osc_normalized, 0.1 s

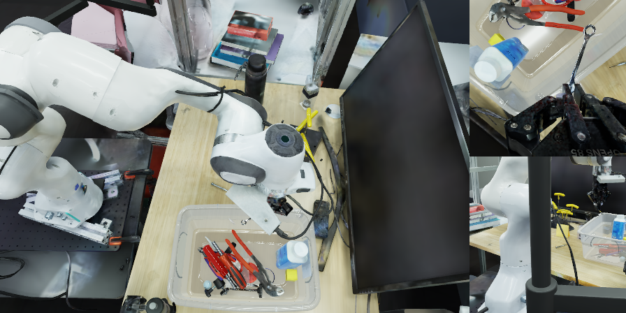R 618 -84 200, 1 1 -100, -70 71 0, 12. Camera 530 -382 977, -1 50 -86, 100 1 0

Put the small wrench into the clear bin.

[-0.027, -0.060, -0.022, -0.006, 0.001, 0.166, 1.00]
